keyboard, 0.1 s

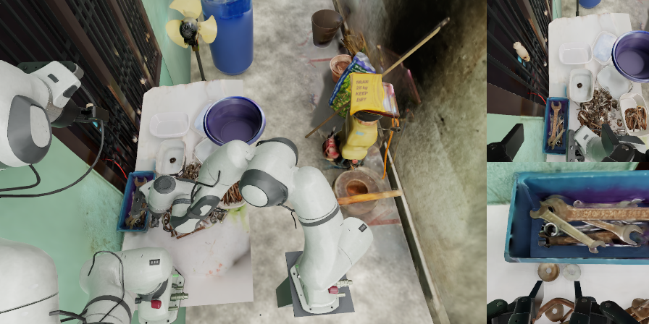R -404 1140 373, -38 92 1, 2 0 100, 38. L -426 581 455, -3 89 45, 100 1 3, 88. Camera 1197, -2 87 49, 100 2 0

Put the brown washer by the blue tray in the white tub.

R> a6 f6 s6 j1
